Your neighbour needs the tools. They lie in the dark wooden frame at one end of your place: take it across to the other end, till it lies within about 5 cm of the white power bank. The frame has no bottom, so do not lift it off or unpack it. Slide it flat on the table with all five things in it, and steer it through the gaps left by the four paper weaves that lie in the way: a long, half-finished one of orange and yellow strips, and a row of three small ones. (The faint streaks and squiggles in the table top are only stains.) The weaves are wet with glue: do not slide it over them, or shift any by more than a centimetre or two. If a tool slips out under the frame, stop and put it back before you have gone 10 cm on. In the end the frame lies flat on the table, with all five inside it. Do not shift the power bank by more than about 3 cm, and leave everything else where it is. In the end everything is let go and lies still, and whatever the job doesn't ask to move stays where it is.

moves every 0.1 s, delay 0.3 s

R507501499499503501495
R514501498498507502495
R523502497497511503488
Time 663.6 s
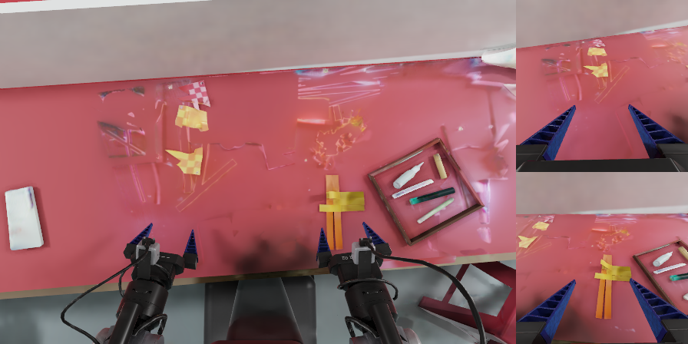C584 R553712238488558580599502514104e569647121 L447713237514560579599498484104e431649121

R528502496496514504491
R534503495495516504484
R536503495495517504488e499504503
R537503496495517504483e504506505
R535502498496516503488
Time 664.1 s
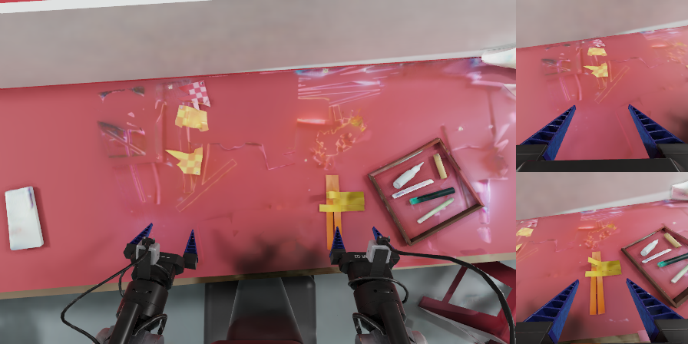C584 R563713237499562578600507496088e566648120 L447713237514560579599498484104e431649121

R536503498496517504483
R535505497496517504488e512510511
R536506496495517504483e519509512
R535507496495516504488
R536507497496517504483
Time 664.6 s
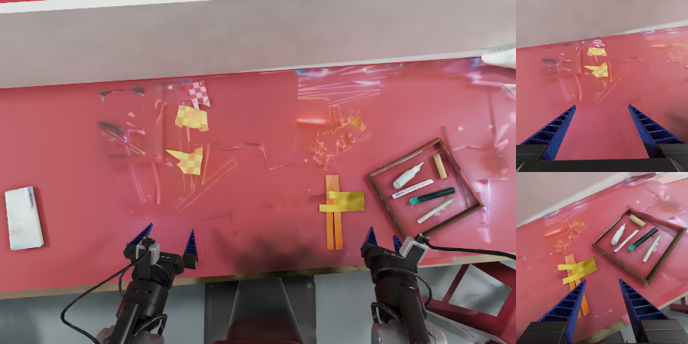C584 R582715234517570569592514463062e565652124 L447713237514560579599498484104e431649121

R536509496495517504488e518511517
R535510497495517504485e523509519
R534511497495516504490
R519507499497509502495
R517507499498509501500
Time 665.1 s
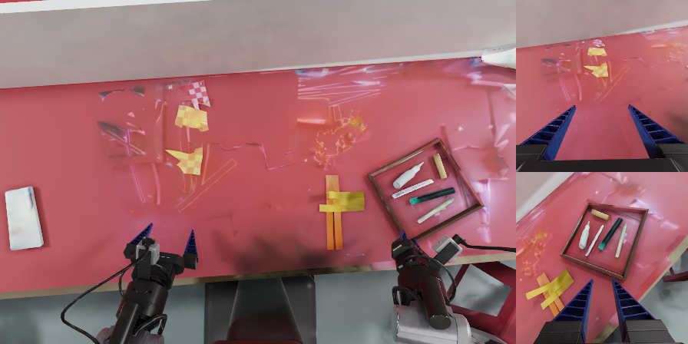C584 R598719232530578556576516437038e571657130 L447713237514560579599498484104e431649121

R519510498497511503500e513504513
R520510498497510503500e516502513
R513505499498505501500
R508506499499505501500
R509507500499506501500
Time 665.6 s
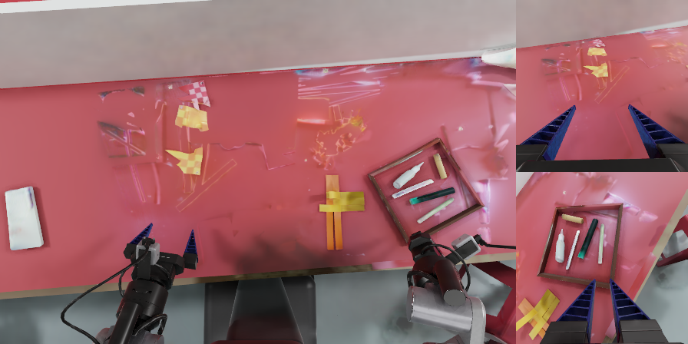C584 R611725230536583542558515420028e578662139 L447713237514560579599498484104e431649121

R509507499498505501500
R508505500499504501500e507500506
R506504500499504501500
R504504500499503501500
R503504500499503501500
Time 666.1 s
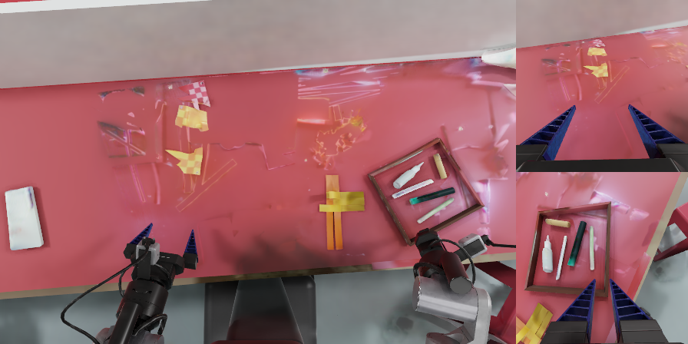C584 R616728229538585536550513415028e580663143 L447713237514560579599498484104e431649121

R505504500
R505503500500502501500
R504502500
R502500501
hold
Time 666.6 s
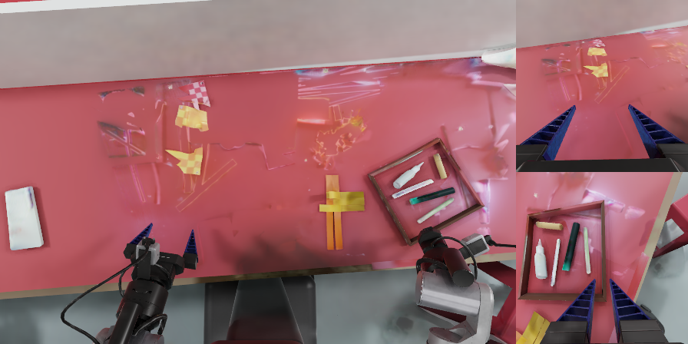C584 R618730229539586533546513412028e581664145 L447713237514560579599498484104e431649121

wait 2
R501507502
R501513502
R499515500
R499512500
R499510501
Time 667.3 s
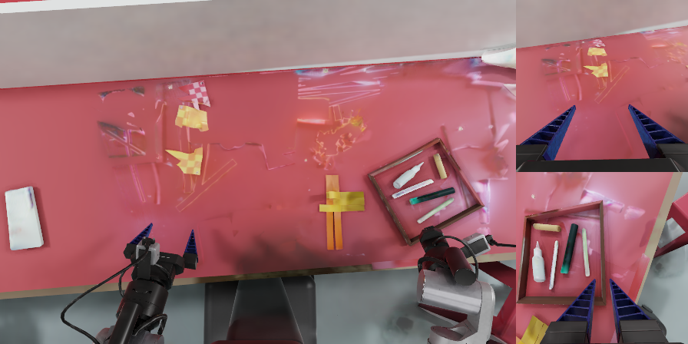C584 R619732229539586533545513412028e581664145 L447713237514560579599498484104e431649121

R499508501
R499507501
R499506500e505498500
R499506500e505498500
R500507499499498500500
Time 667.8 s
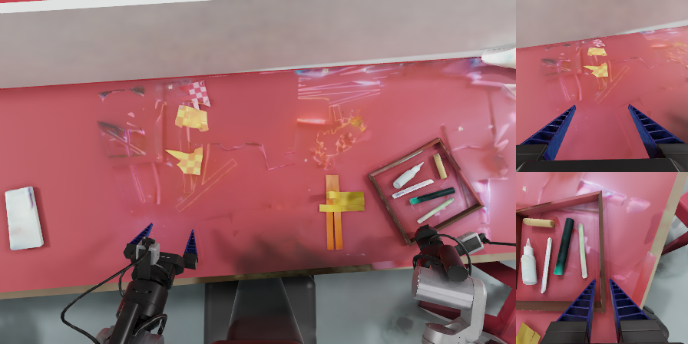C584 R619737230539586532545513411028e580665146 L447713237514560579599498484104e431649121

R500506498
R500503499500500500495
R499501500500500500495
R499501499499500500492
R499501499499500500492
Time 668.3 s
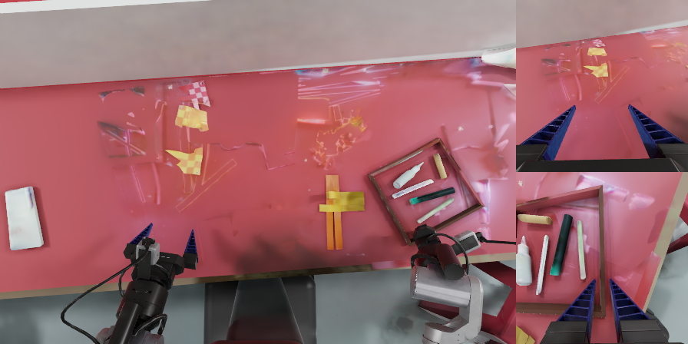C584 R619740230538586533546513412027e582664146 L447713237514560579599498484104e431649121

R500500500500500499492
R500500500500500500492
R499501500500500500493
R501500499500500500494
R500500499500500500495
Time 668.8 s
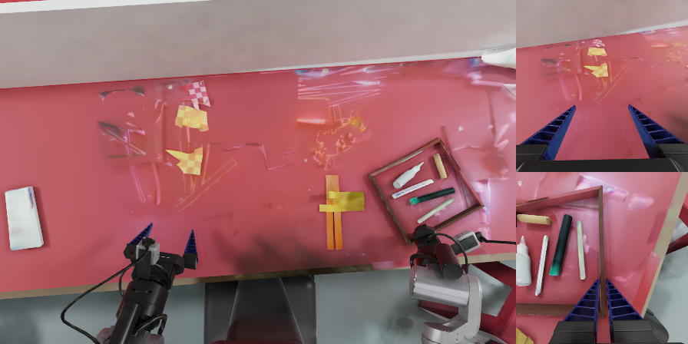C584 R619740230539586532546513412014e582665147 L447713237514560579599498484104e431649121

R500500499500500500495
R500500499500500500495
R500500499500500500495
R500500500500500500506
hold
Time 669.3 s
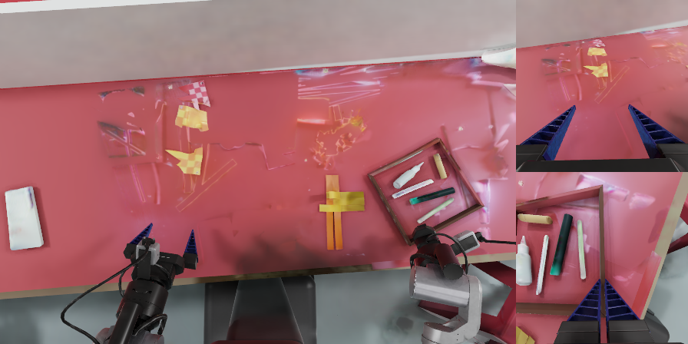C584 R619740230538586533546513412009e582665146 L447713237514560579599498484104e431649121

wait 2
R502500503500498500500
R504500506500496500500
R508500512500494500500
R510500516500491500500
R514500521500488500500
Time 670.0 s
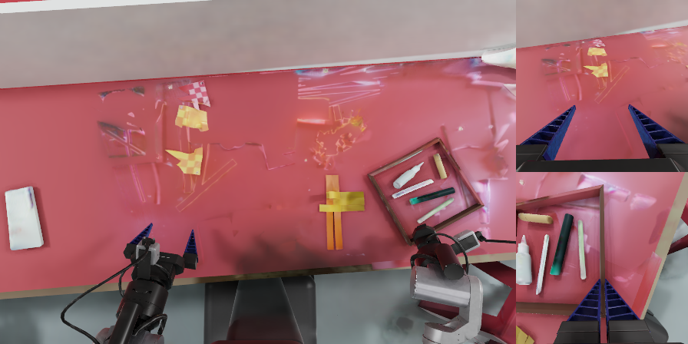C584 R619740231538586533547513413009e583664147 L447713237514560579599498484104e431649121

R517500525500487500500
R518500529500485500500 Le493499501
R517500532500484500500 Le492499501
R516500533500484500500
R515500534500484500500
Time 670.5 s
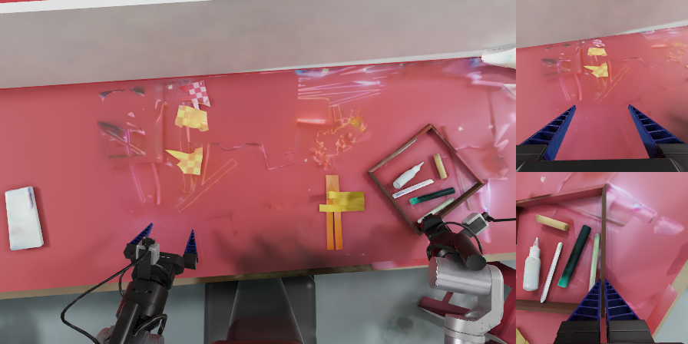C584 R625740241530587540565513425009e593661153 L447714237513560579599498485104e431649121

R509500520500492499500
R507500521500492499500
R507501530500486500500
R507500522500491500500
R505500521500492500500
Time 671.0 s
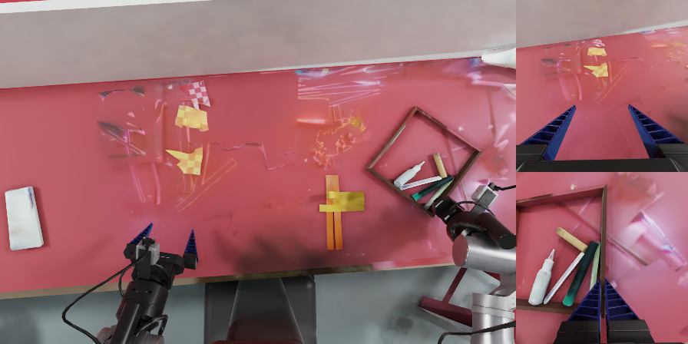C584 R632740255519586547582512443009e603656166 L447713237514560579599498484104e430648121

R503500531500487500500 Le493499501
R503500524500491500500 Le493499501
R500500523500492500500
R497500530500488500500
R497500524500492501500
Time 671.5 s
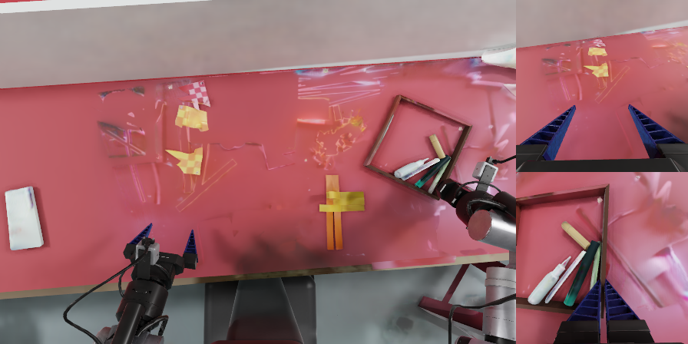C584 R634740268509586550592512462009e607653180 L447713237513560579599498485104e428648121

R494500522500494501500
R488500529500490500500
R488499524500492501500
R485500520500494501500 L502500506499499500495
R480500523500493500500 L503500511497499501495
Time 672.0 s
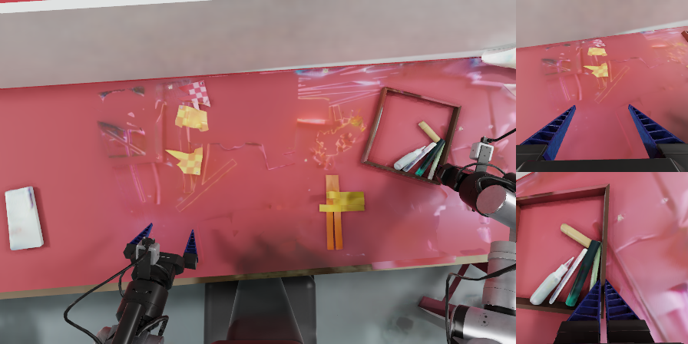C584 R632740280500587550597512479009e605652194 L447713237513560579599498485104e428649121

R480499521501494500500 L503498511e499512510
R479500516500495500500 L505499516497498500491
R475500517500494500500 L507501521495497501491
R475499516500495501500 L507497521497497500495
R475499511500497500500 L508499521496497501488e498523529
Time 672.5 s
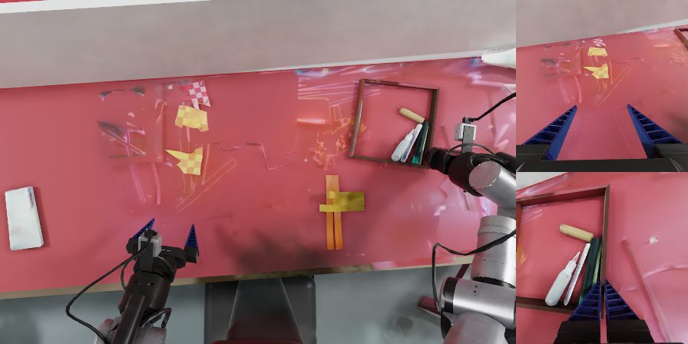C584 R624740290493586550599513490009e600650206 L448713240512562577599498486099e428652124

R470499511500496499500 L509501525494497501489e496528540
R471500510501495500500 L510500523496499501494
R473499507500497500500 L509501522496497501489
R469499506500497500500 L511504524494496501489e500521545
R470500505501496500500 L511501522496497500494e490515542
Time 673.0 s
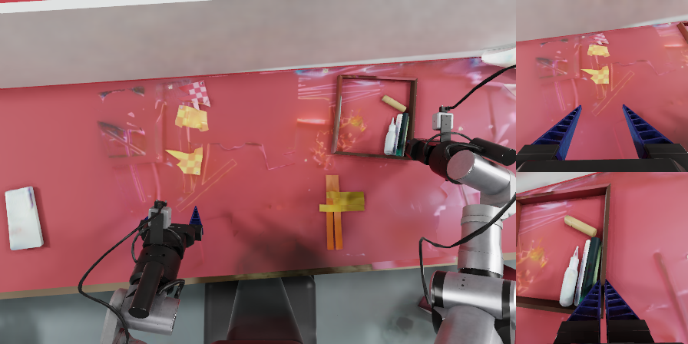C584 R610740297489586549599513499009e596652209 L452714252506570571600500491081e431667141

R471500503500497500500 L510502521496498502488
R467500502500497500500 L512505523494497502489
R470500502500497501500 L513503520495498501494e499508543
R471500500500498500500 L511504520495497501488e494504544
R468499500500498499500 L513507522494497502489
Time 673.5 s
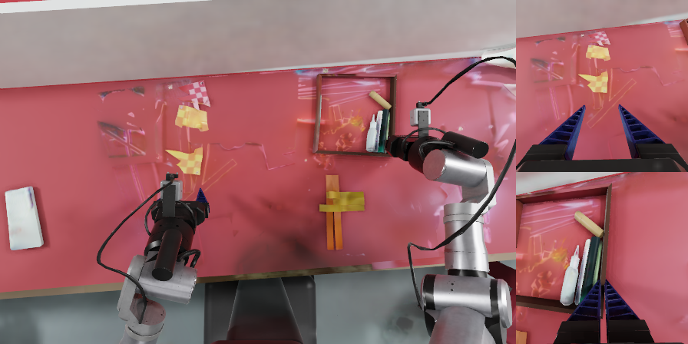C584 R598740299488587549599512503009e594655208 L456716262501576565600501497066e432675158

R468500500501497501500 L514505519495498501494
R471500500501497501500 L514506518494497501488e504498539
R468500499500497500500 L514508520493496501489e503494546
R469499499500497500500 L513505518495498502494
R471499499500497500500 L514507516495498502489
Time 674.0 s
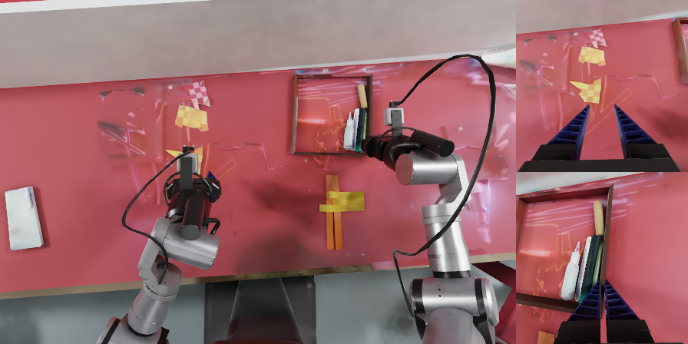C584 R581740299485586548599513507009e590659206 L463718272497582558600503501050e436678179

R468499498500497500500 L518510517494497502489e511489538
R470500499 L514508515495497501494e504488535
R471499498500497500500 L513508514495498502500
R467499496500497500500 L517511515493496502500
R469499497 L517509512494497501500e513484530
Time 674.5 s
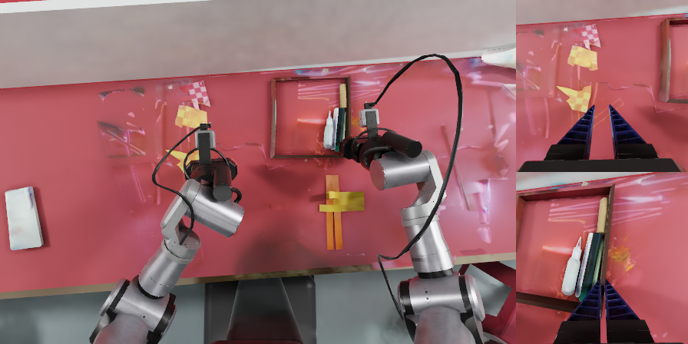C584 R565740298483587547598513512009e585662206 L472722283492587548600505508029e441674200

R473499494 L513508509495497501500e506484527
R475499491501499500500 L509508509496498502500
R473500489 L512506507496499501500
R484499493 L508505504497499500500
R488499494 L505503503e497489514
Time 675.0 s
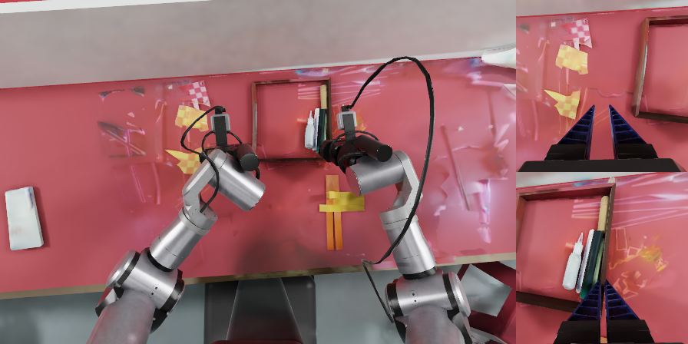C584 R551740296482586547598513514009e581665205 L479727289487591539599509512029e447667214

R489499493 L504503501499498500500e493489515
R489500492 L500501503
R491500494 L502501501
R493500496 L502502500499500500500
R494499496 L503502500e496491510
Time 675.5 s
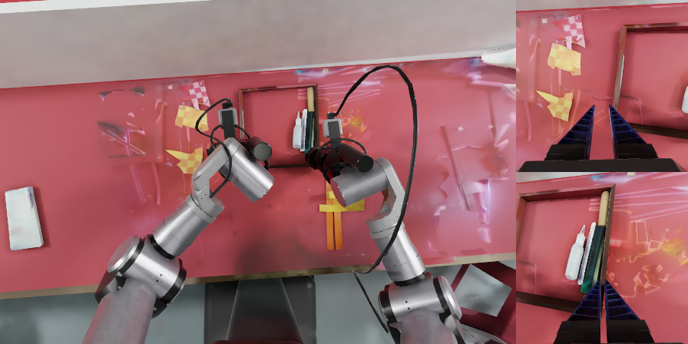C584 R544740292481586547598513515009e578667203 L482729291486592535599509514029e449662220

R495499496 L503501500e494490512
R495500496 L498500502500500502500
R495500497 L501501500
R495500497 L502501500
R496500498 L502501500e498494506
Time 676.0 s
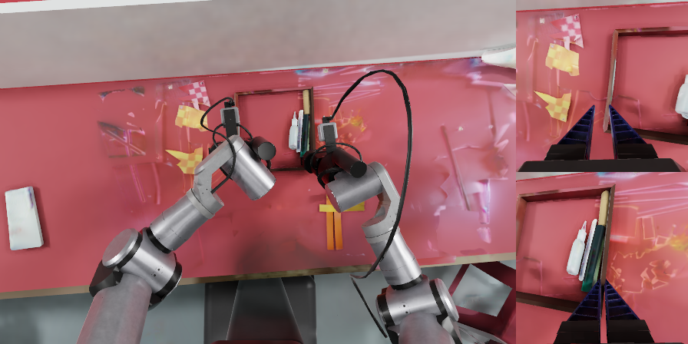C584 R541740290481586547598513515009e578668201 L483729292486593535599510514029e447659223

R498500499 Le497495506
L498500501
hold
hold
hold
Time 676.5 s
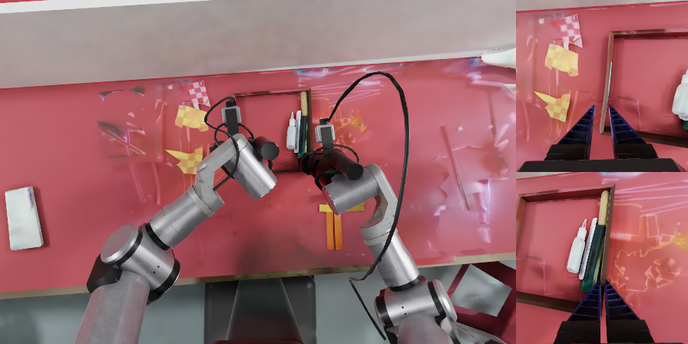C584 R539740289481586547598513516009e577669200 L484729292485593535598511514029e447657226

hold
R500500500500501500514 L502506510499507500500
R500500500500501500512 L503512521499515500500
R500500500500500500507 L500521519500509500500
L499529511
R500490498 L499519504500500501495
R501480495 L497505502500500501495
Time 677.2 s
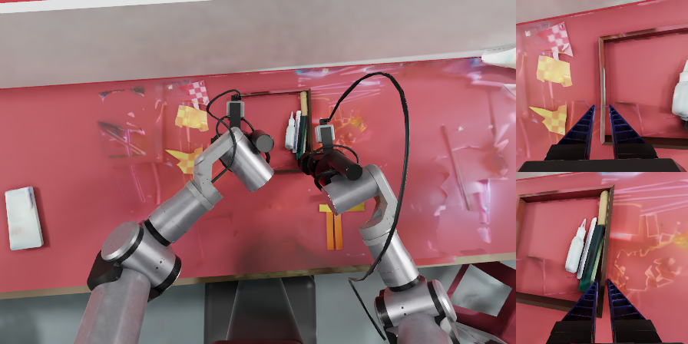C584 R539740288481586547598513515020e577669200 L485733297490593535599510502029e448655227

R502470495500500500508 L499499502500500500492e497493506
R502468493500500500508 L500499501500500500492e496493507
R501470495 L497498502501501502492
R501483497 L500499501500500501492
R501486498501501500512 L501501499500500500493
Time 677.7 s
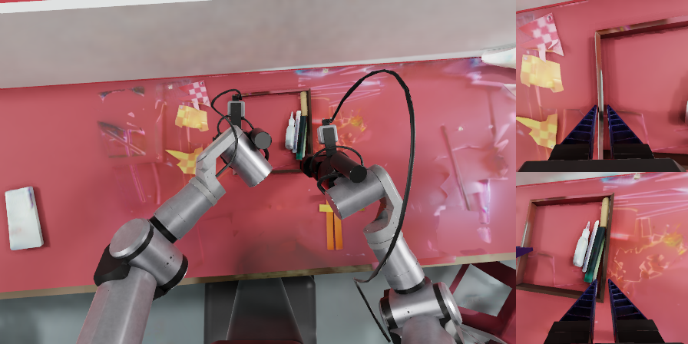C584 R539732286482587546598513515025e579668199 L485740299490593535600510502021e452654228

R501485497500501500512 L499500500500500500495
R502485498500500500507 L499500500500500500495
R502487499 L500500500500500500495e497494505
R501488500 L500500500500500500495e496494506
R500490501 L499500501500500501506
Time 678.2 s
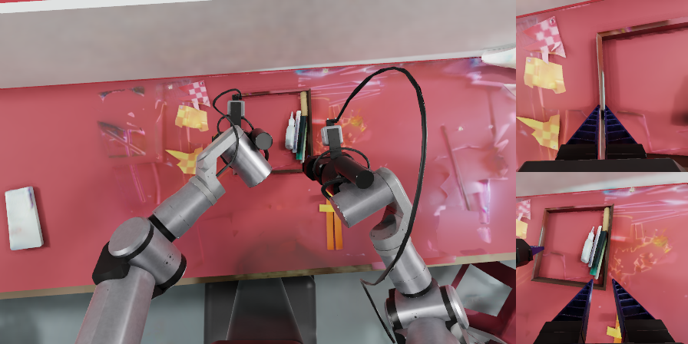C584 R539723283481587546598513515038e582667199 L485739299490593535599511501011e452653229

R500492501
R501493500
R501493500
R501493501
R501494501
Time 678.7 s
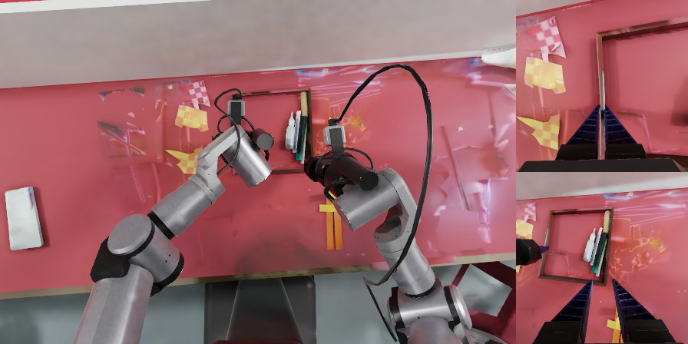C584 R539719282481587546598513515039e583667199 L485739299489593535599511502011e452651230

R501495501 Le496496504
R501497501 Le495496503
R501499502
R501499502
hold
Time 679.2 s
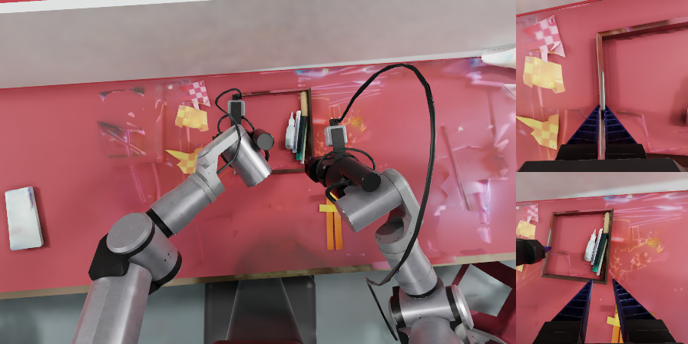C584 R540716282481587546598513515039e583666199 L485739299490593535599510502011e451650231

hold
hold
hold
hold
L499500495
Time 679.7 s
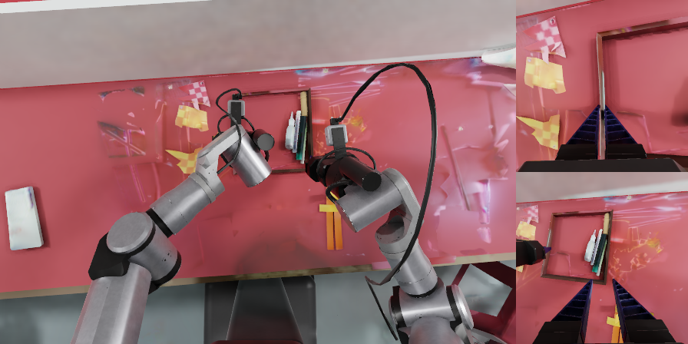C584 R540716282481587547598513515039e583666199 L485739299489593535599511502011e451650231

L497500490500501499500
L495500482
L493500476
L494500469500502500500
L494500465
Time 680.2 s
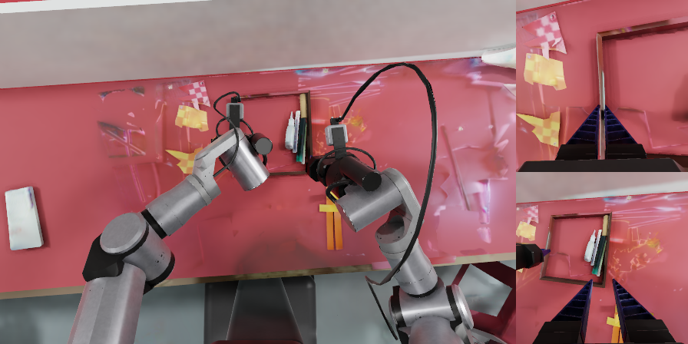C584 R540716282481587547598513515039e583666199 L484739296490593535599510502011e447652230

L496501473500502500500
L498500473
L496500468
L497501469500502500500
L498500469
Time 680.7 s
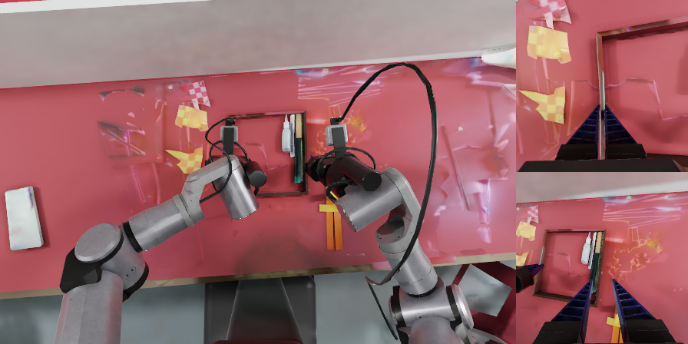C584 R540716282481587547598513515039e583666199 L480739283490593535599510500011e435656226

L498500465
L500500467
L500500468500500500500
L498500466
L499500466500499500500
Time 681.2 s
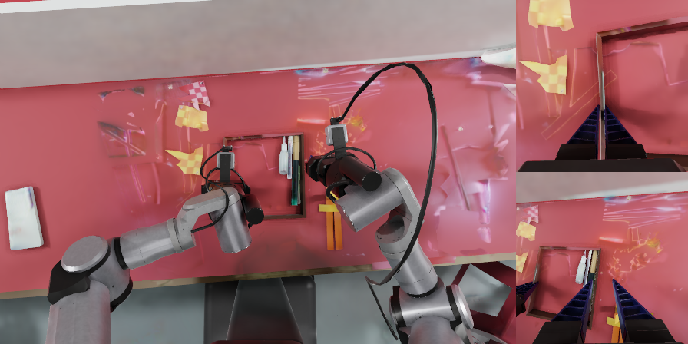C584 R540716282481587547598513515039e583666199 L478739265490593536599510499011e426660219

L496500467
L494500466500499500500
L493500469
L489500471
L483500471500499500500
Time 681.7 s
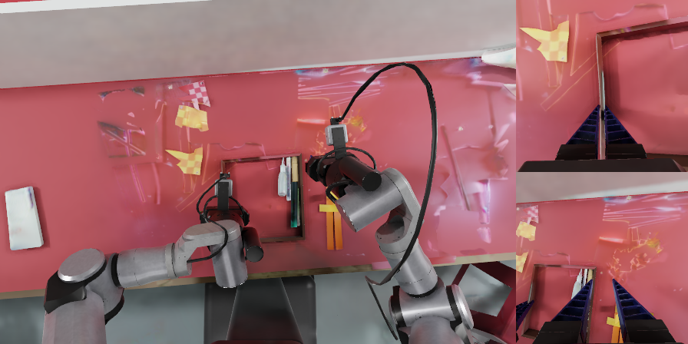C584 R540716282481587547598513515039e583666199 L477739249489593536599511502011e422664212

L488500480
L484500485
L473500485500499500500
L479500488
L480500492e481493486
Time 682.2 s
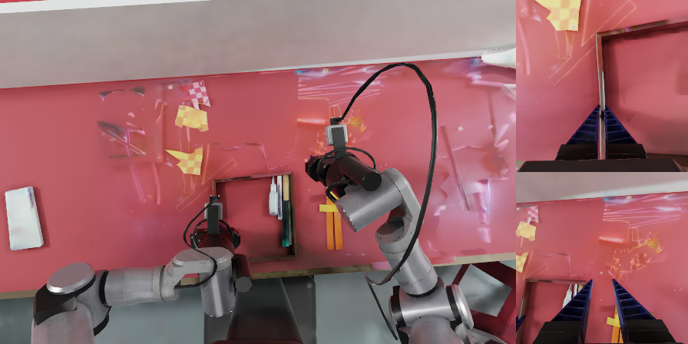C584 R540716282481587547598513515039e583666199 L471739236489593535599511503011e415664205

L472500493
L469500494
L469499495
L466499496
L468500497
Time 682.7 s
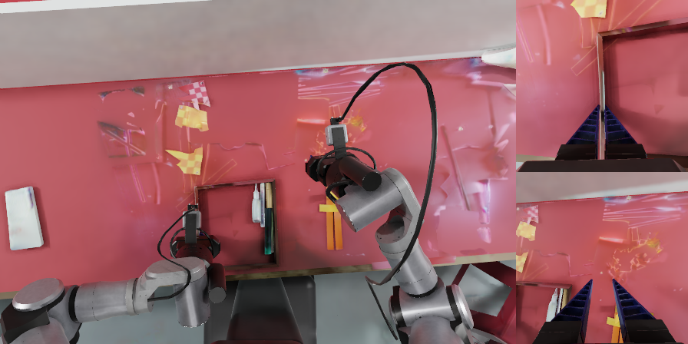C584 R540716282481587547598513515039e583666199 L457739232489593535599511504011e403659198

L470500497
L466499496
L468499496e481479483
L470500497e483479483
L467500497
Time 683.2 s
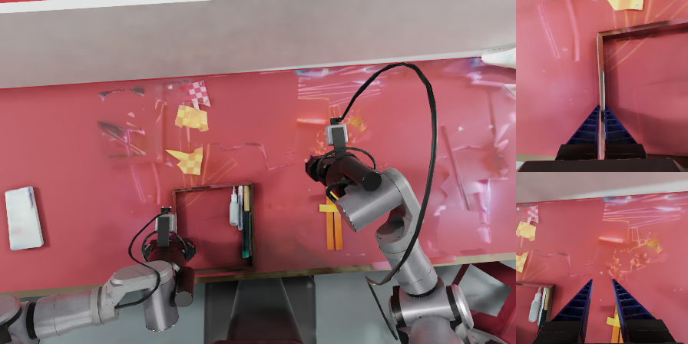C584 R540716282481587547598513515039e583666199 L443739230489593535599510503011e391650194

L467499497
L467500497
L466500498
L467500498
L467500498
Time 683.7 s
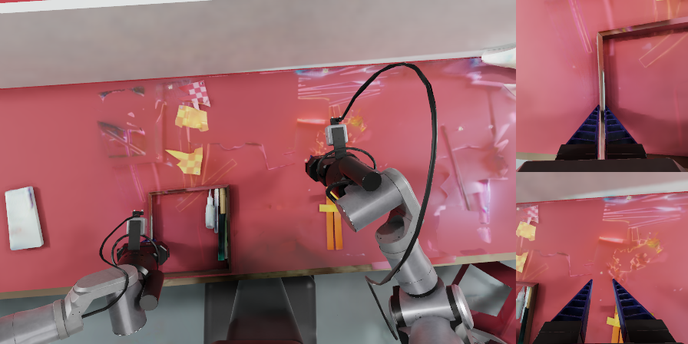C584 R540716282481587547598513515039e583666199 L426739228489593535599511504011e382637187

L464500498
L465500498
L467500499
L465499500
L465499500
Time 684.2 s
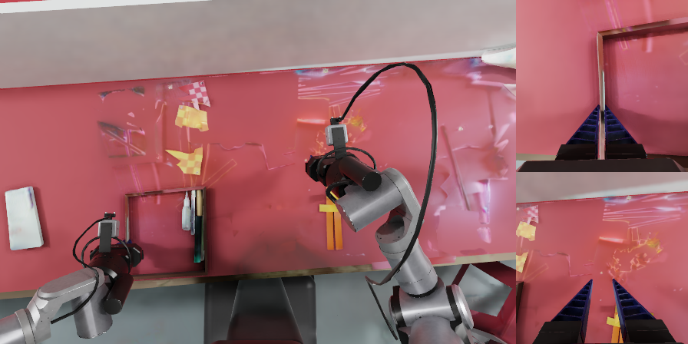C584 R540716282481587547598513515039e583666199 L410739227489593535599510504011e377625184

L466500501e498488493
L465500503e498489493
L465500502
L466499501
L464499501
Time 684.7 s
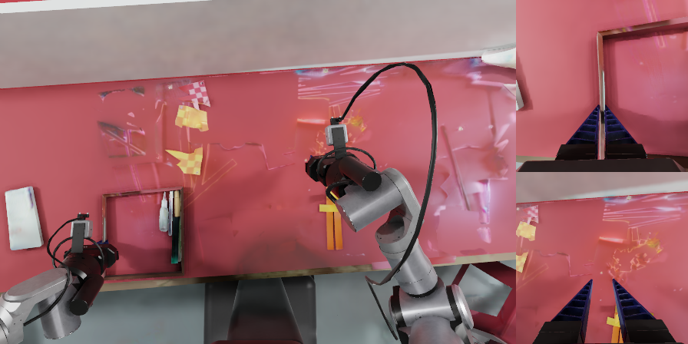C584 R540716282481587547598513515039e583666199 L392739227490593535599510503011e376616182

L465500501
L466500500
L468500500
L468500500
L500500500500500500500
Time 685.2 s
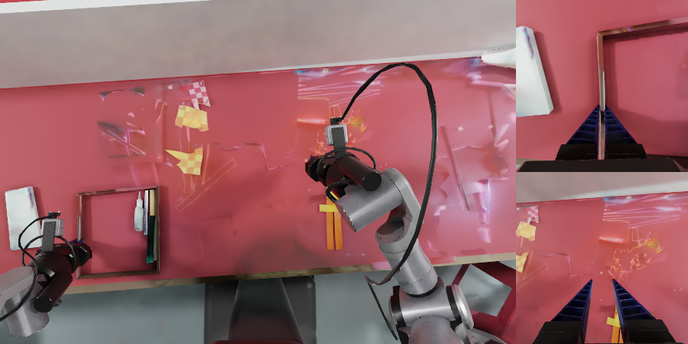C584 R540716282481587547598513515039e583666199 L376739228490593535599510504011e375612181

L500500500500500500500
L514503502500503494500
L497500501
L510500499
L509500500
